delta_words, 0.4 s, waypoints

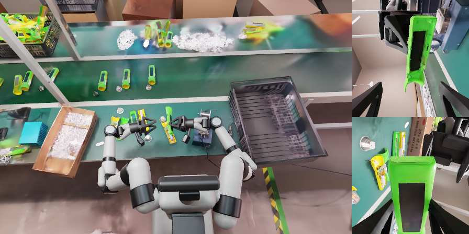R -30 1099 558, -94 33 11, -34 -93 -11, 40. L -128 1079 551, 97 9 24, -9 100 -1, 67. Camera 1303, -1 87 48, 100 1 0

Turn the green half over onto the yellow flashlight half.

R down 20 away 5 tipaway 3 ccw 1 tipright 12 close 40 L left 10 down 15 near 5 ccw 2 tipleft 6 open 8
